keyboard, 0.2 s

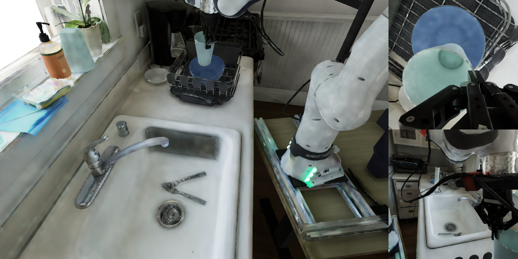R 56 385 901, 0 95 32, 29 31 -91, 3. Camera 660, 0 69 73, 100 0 0

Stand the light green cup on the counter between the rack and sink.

> w1 x3
